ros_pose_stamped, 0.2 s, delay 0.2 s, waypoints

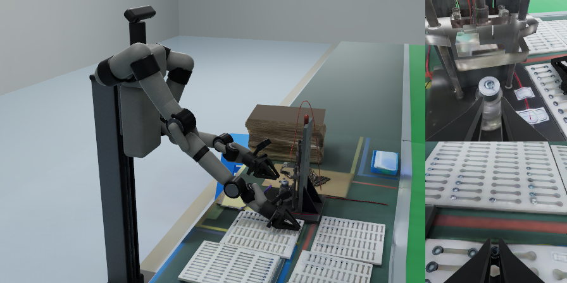R 680 -178 27, 89 4 -46, 5 -100 0, 8. L 561 12 114, 90 -25 -35, -26 -97 1, 17. Base. Camera 906 -1658 868, -31 89 -34, 94 33 0
right_pose: {position: {x: 0.6804, y: -0.1779, z: 0.0268}, orientation: {x: -0.855, y: -0.023, z: -0.518, w: 0.012}}
right_gripper: {position: 0.0077}
left_pose: {position: {x: 0.5615, y: 0.0122, z: 0.1142}, orientation: {x: 0.816, y: -0.107, z: 0.563, w: 0.078}}
left_gripper: {position: 0.0168}
base: {forward: 0.0000, left: 0.0000, turn_left: 0.000}

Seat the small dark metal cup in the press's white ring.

right_pose: {position: {x: 0.6804, y: -0.1779, z: 0.0268}, orientation: {x: -0.851, y: -0.024, z: -0.525, w: 0.014}}
right_gripper: {position: 0.0000}
left_pose: {position: {x: 0.5557, y: 0.0140, z: 0.1163}, orientation: {x: 0.816, y: -0.107, z: 0.562, w: 0.079}}
left_gripper: {position: 0.0172}
base: {forward: 0.0000, left: 0.0000, turn_left: -0.001}
